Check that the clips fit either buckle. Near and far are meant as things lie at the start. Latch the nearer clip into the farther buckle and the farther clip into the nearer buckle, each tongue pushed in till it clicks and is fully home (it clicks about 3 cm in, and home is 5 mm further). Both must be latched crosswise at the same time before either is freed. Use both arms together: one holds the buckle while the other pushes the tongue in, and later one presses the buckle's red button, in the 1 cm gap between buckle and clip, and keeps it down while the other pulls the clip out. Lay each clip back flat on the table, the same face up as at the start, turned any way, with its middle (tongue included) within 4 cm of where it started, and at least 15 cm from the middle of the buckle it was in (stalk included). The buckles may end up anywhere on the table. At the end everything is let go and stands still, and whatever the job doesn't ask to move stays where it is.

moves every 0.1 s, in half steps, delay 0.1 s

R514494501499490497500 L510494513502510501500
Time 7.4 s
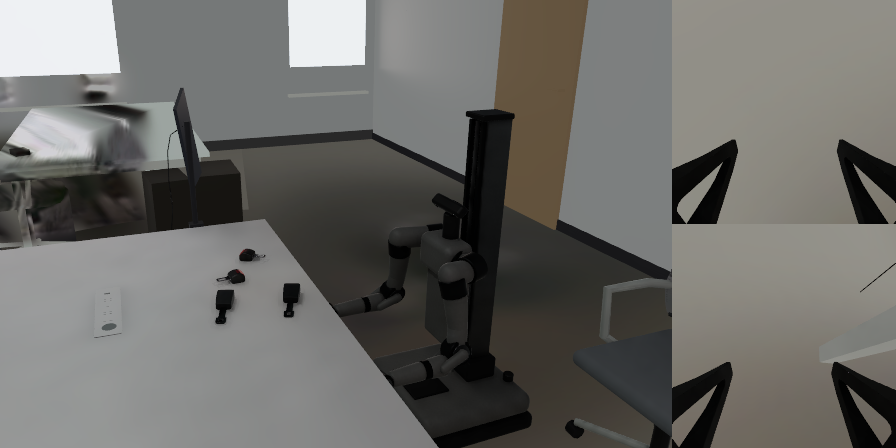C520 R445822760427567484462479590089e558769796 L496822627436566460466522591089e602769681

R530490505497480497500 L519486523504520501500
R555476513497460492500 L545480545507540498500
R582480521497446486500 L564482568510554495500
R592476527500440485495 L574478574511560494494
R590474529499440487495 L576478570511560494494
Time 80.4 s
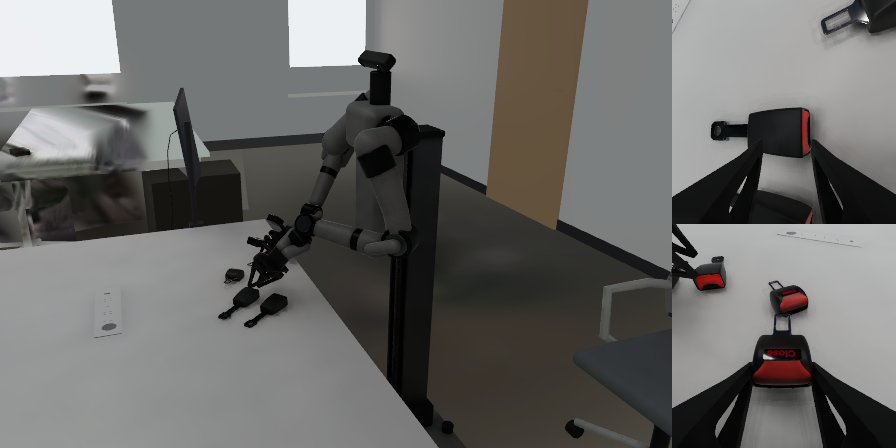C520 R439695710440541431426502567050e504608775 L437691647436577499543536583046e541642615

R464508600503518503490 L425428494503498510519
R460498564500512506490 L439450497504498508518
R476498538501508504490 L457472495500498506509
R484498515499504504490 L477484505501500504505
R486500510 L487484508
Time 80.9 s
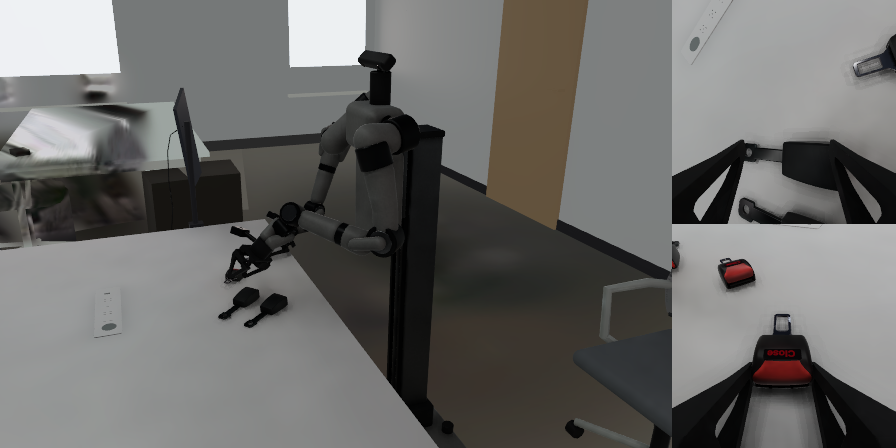C520 R436699728433543439433501574050e500605775 L426683645435576499541537584075e532641616

R488498504e493502495 L489480507502500507500
R489496502e487496495 L490482505
R486494503 L491482507
R486492503 L492484505
R490494505 L495488502
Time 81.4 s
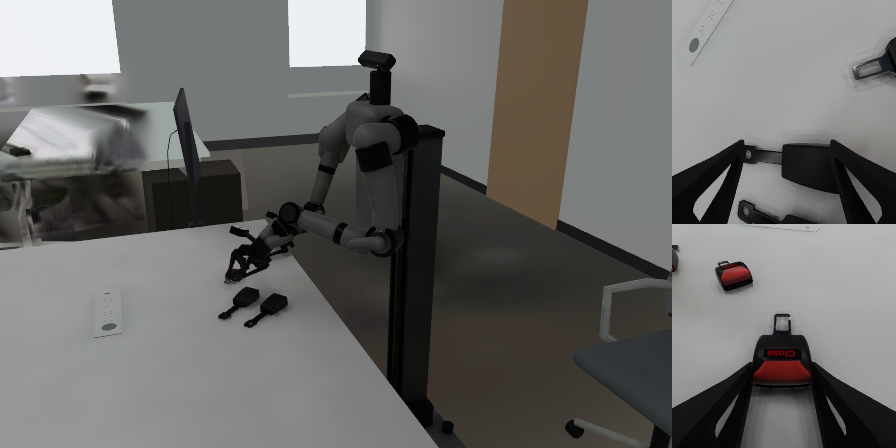C520 R435699728433541439433502574050e500606774 L425683645434575499540536584075e531641616

R489494502 L497492501
R491494501 L499496502
R493496502
hold
hold
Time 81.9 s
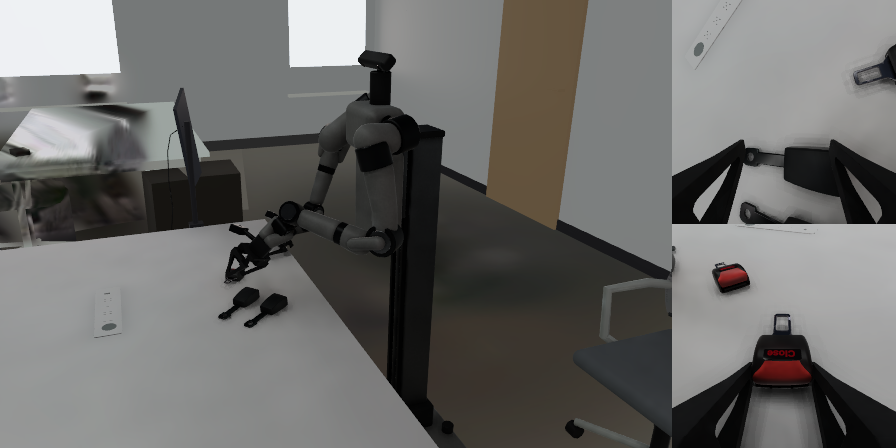C520 R434699728432541439434501575050e500606774 L424682646433574499540537584075e531641616

R500498500500500500514
R500498500500500500513
R500498500500500500511
hold
hold
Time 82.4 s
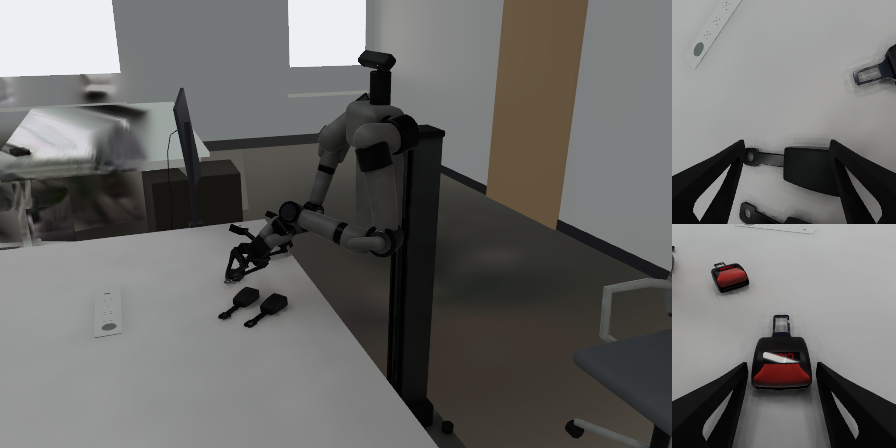C520 R433699728432541439434501575061e499605774 L424682646433574499540537584075e531641616

hold
R500474500500500500515
R500450500500500500515
R510416508500500500509
R519398519
R520420520
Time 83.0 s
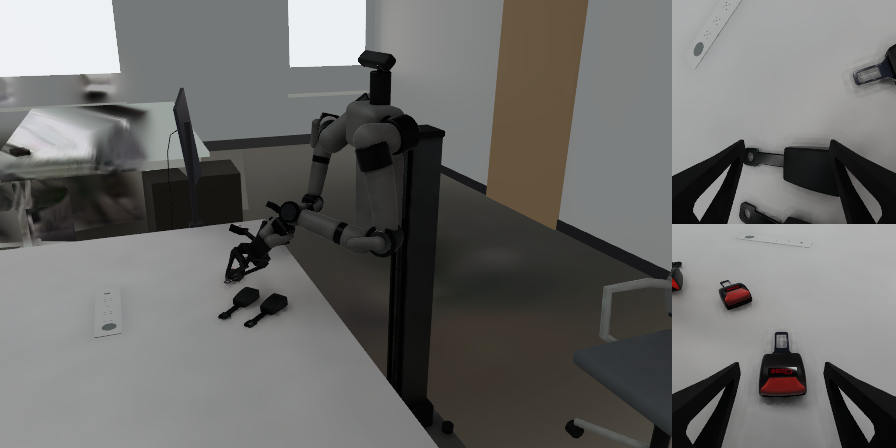C520 R435688729431540440435501576075e492595775 L424682646433574499540537584075e531641616

R507446517
R504474508
R506492502
hold
hold
